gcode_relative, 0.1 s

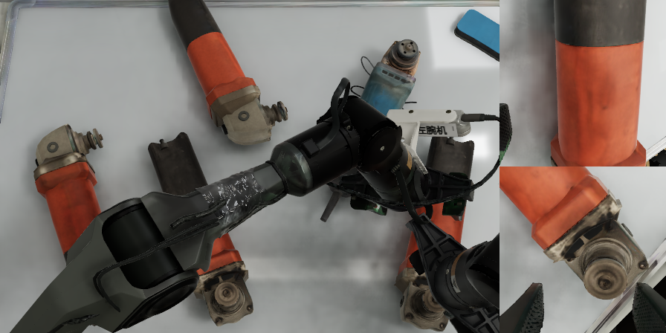R 138 -217 149, 11 0 -99, -85 -51 -10, 52. L 253 -215 100, -10 -47 -87, -22 -85 48, 92. Camera 3 2 886, 37 1 -93, -1 -100 -1

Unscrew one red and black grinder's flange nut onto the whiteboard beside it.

T1 G91 G1 X-1.3 Y1.9 Z-0.3 A-0.5 B0.2 C-0.5 S50.9
T2 G91 G1 X-1.5 Y-1.9 Z-1.6 A-0.2 B0.1 C-0.2 S91.9
